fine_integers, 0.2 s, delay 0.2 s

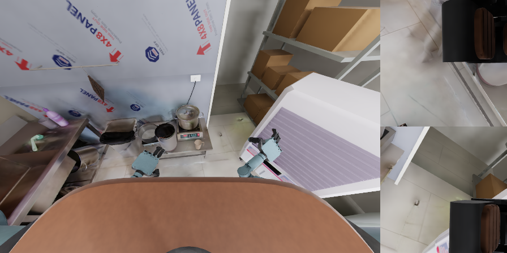R 462 -459 695, 68 20 -71, -22 97 7, 145, tips -79 -43 124, -125 -204 92, -101 -217 86, -14 -82 62, 5 -92 53. L 300 232 644, -7 29 -95, 100 8 -5, 146, tips -81 47 121, -118 210 87, -92 222 83, -12 82 61, 8 92 53. Base. Camera 63 -2 1310, 64 1 -77, 0 -100 -1
46238,-45867,69488,-2311,23502,1853,14469,-7868,-4264,12369,-12544,-20380,9152,-10062,-21722,8594,-1411,-8151,6176,535,-9196,5270,29990,23168,64363,-19662,-21065,-2446,14621,-8068,4705,12068,-11768,20962,8737,-9208,22185,8264,-1203,8214,6071,838,9170,5261,0,0,0

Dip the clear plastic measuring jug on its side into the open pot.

46243,-45877,69498,-2314,23502,1848,14471,-7867,-4263,12369,-12546,-20383,9148,-10062,-21722,8594,-1411,-8151,6175,535,-9195,5270,29998,23153,64378,-19670,-21060,-2459,14671,-8060,4706,12067,-11803,21022,8670,-9237,22237,8203,-1204,8225,6095,838,9176,5278,2017,-27,-310
